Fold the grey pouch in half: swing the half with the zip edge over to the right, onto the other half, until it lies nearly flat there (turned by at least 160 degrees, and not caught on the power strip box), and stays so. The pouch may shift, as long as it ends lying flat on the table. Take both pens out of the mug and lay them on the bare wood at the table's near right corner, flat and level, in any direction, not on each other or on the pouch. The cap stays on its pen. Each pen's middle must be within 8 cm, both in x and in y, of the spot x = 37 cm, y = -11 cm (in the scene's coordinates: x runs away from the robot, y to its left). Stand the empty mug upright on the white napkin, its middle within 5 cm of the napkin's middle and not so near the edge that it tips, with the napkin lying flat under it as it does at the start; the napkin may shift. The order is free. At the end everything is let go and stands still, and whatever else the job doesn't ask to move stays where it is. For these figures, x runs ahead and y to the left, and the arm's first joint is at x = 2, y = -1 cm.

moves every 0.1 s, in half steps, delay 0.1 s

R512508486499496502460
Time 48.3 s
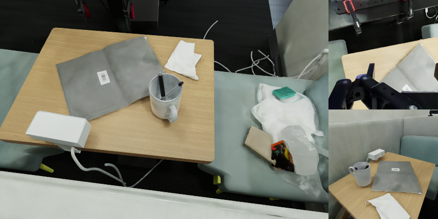C563 R423555405528594521593479470087e438443495

R525514475499492502460
R550530448500486504460
R570542425499482506466
R591556400499476506476
R604564382500474509485
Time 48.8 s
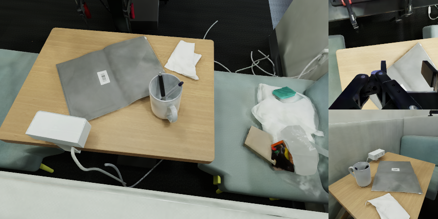C563 R429559400524595522596480478051e438443490

R611568370500472509495
R614572364501472510500
R613572362501472510500
R613574362501472510500
R617576355500470509500
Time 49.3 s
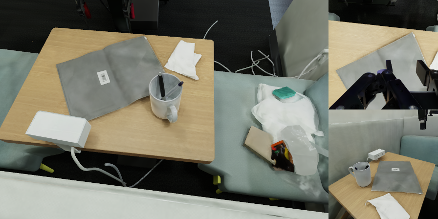C563 R450571380514596524599486498042e441444466

R620578349500468512500
R619582347499468513500
R621584343499468513500
R614582348499470513500
R608578354499474513500
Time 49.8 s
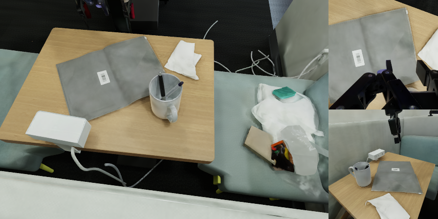C563 R472582359505597525598491518042e448453441

R595570368500478512500
R589562380502480513500
R583554386503482511500
R581550390501484510500
R568542405501486510500
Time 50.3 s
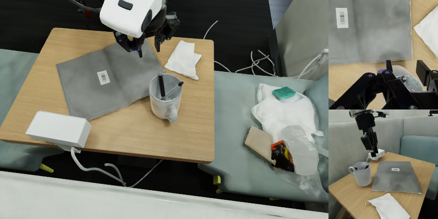C563 R493596335496597522594496535042e460473420

R554536420501490510500
R532522444502494508500
R514510462502498508500
R501500478501500507500
R496494486502500505500
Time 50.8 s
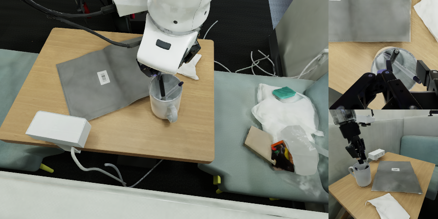C563 R502603325493597522592498540042e465488412

R495492493502500505500
R494492494502500505500
R496494495
hold
hold
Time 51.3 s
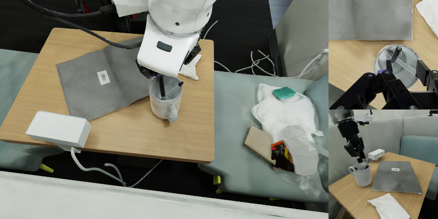C563 R501602323491597522592499540042e466489411

hold
hold
hold
hold
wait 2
R497510501500500500483
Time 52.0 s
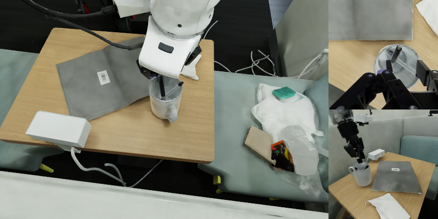C563 R501602323490597523592500540042e466490411

R497522498500502500483
R496536500500502500485
R495548502500502500495
R494552499
R495550497
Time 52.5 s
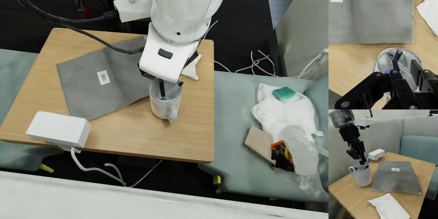C563 R501606325490596525592500539024e466492410

R497544494
R497538494494500499500
R497532494494500499500
R496530495494500499500
R496528495495500497500
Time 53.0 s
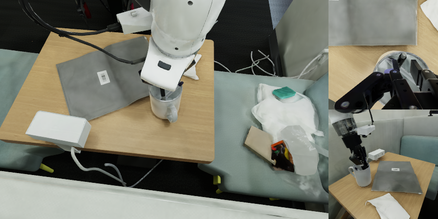C563 R500613326489596525592500539024e467495409

R495526497495500497500
R495520497495500497500
R496516495495500497500
R496510495495500497500
R496508495
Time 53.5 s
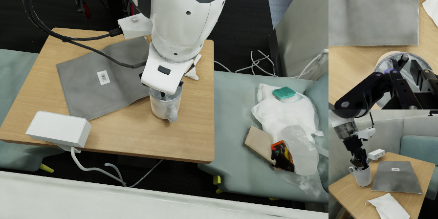C563 R500616326489596525592500539024e467496409

R496508495
R496508495
R496506500
R496502502
R498498503
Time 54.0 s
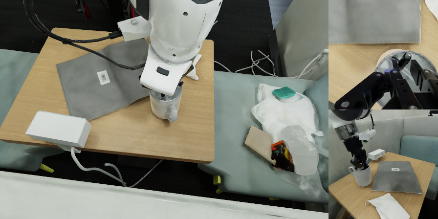C563 R500617325490597523592500539024e467496409

R498494503
R498492503
R499490502
R501492503
R501496503
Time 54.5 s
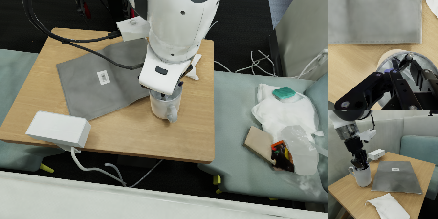C563 R500617325490597522592500539024e467496409

hold
hold
hold
hold
hold
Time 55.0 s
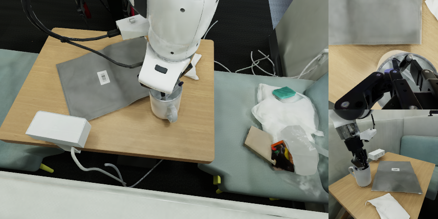C563 R499617326490597522592500539024e467495409

hold
R503500499500500500475
R503500499500500500475
R503500499500500500478
R503500499500500500488
R503500499500500500488
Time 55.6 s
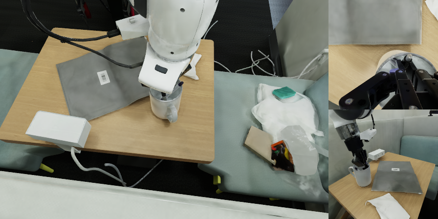C563 R499617326490597522592500540011e466494409

R503500499500500500488
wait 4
R499484506
R497468514
R492434526
R489406540
R488376541
R485358542
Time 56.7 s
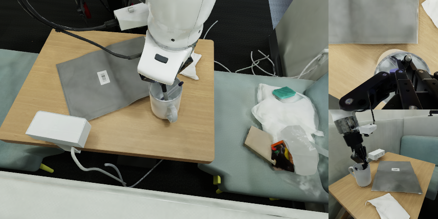C563 R500609326491597521592500540011e466489412

R480354544503498499490
R475358544502496497490
R447408562496484486490
R418454580489472478490
R385506602482460467490
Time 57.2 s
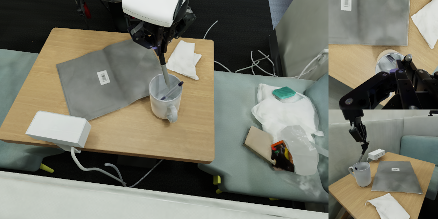C563 R497585330494598518590497544011e461473421

R362538622477450459490
R353550633472448456490
R389534612478462469490
R400524604476464473490
R439510576481470480490
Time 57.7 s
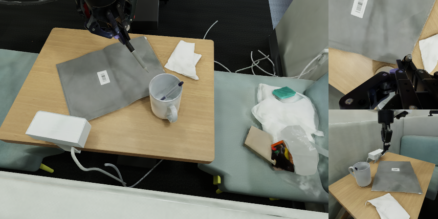C563 R475593346516599507571484568011e447458434

R436514572479468477490
R442512557480474482490
R426520562480470479490
R434516552482474483490
R419524562481470478490
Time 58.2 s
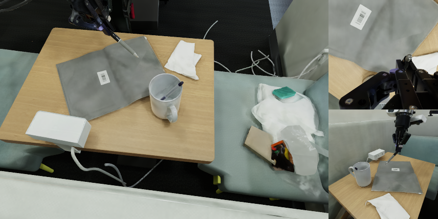C563 R464597357529596502556482580011e441453440

R436518549482476483490
R420526560480470479490
R442518545484476484490
R426528562482472478490
R412540574484466472490
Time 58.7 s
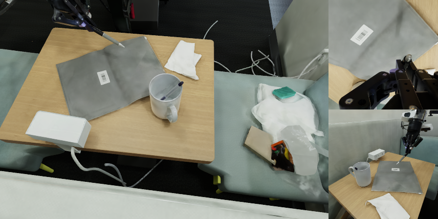C563 R448604368541591497538485591011e433453441

R392556588481464469490
R376568593482464467490
R373576594482466467490
R376580589482468467490
R379582583483468470490
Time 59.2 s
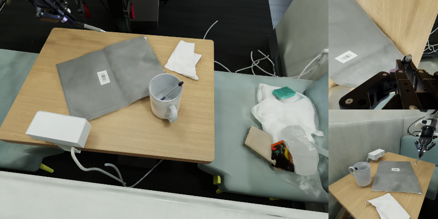C563 R427614387556583498516492598011e419458440

R379584581485468471490
R397588564489472475490e354598502
R417588549491476479490e350604521
R451584521494484483490
R478576502494490487490
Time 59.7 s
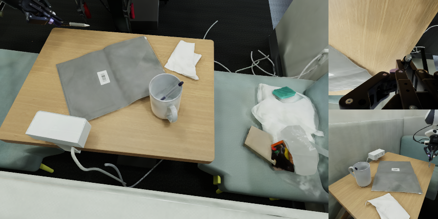C563 R406628403566575502500498600011e397471439

R494564490496492491490
R501552487498494496490e442558513
R499534486498494499490e456540517
R493520489
R486512492
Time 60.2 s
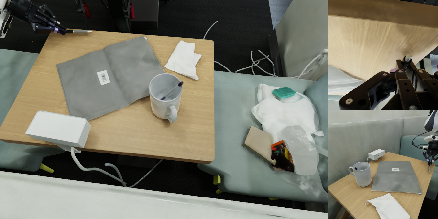C563 R406637403570572503496500600011e387481440

R484510496
R489508496502500501514
R493508496502500501511
R497508498502500501511
R498506499
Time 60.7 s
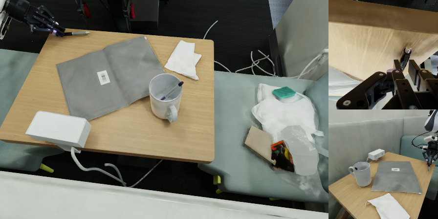C563 R405638403570572502496501600019e384482442

hold
hold
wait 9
R497480501
R495462502
R492432498e511450541
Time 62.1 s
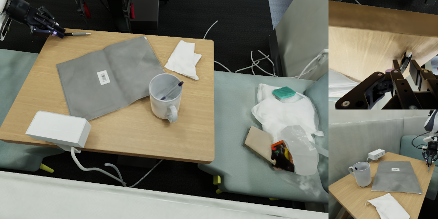C563 R404639402570572503496500600022e384482443

R496402495e521432553
R526396483502500501520
R553402471502498504520
R595418450504496509517
R625430429505496512508e569440484
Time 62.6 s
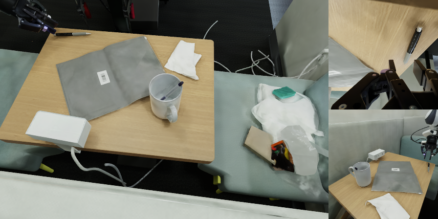C563 R405626396568573501497501600038e387475447

R642440412505498516500e576448472
R645448407504498518500
R642452408504498518500
R637452408504500518500
R634452406503502520500
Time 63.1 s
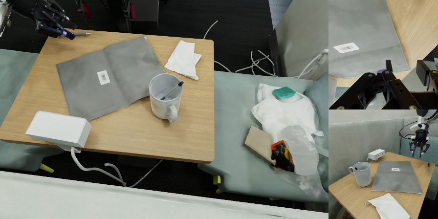C563 R431616377561579505493499600042e398468442

R630452401503502520500
R632450393503502520500
R636448386501500519500
R640452379503500520500
R642456376503498520500
